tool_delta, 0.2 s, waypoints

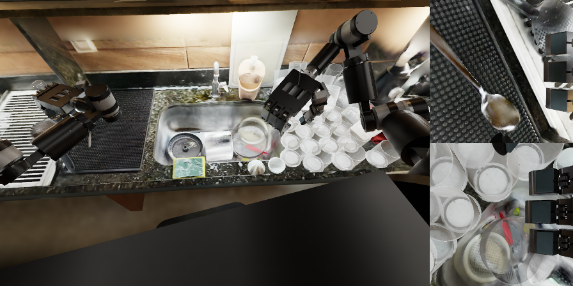R 291 537 433, 37 91 20, 92 -38 2, 34, tips -111 -65 131, -103 -105 130, -78 -122 131, -57 -142 123. L -574 600 552, 3 100 2, -96 3 -26, 61, tips -112 60 135, -121 129 137, -96 148 136, -71 165 129. Base. Head -14 57. Camera 675, 0 84 54, 100 0 0

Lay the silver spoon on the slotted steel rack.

R501499502500500500499t500500500r500501500 L499501502500500500499t500500500i500500500m500501500r500501500 B500500500
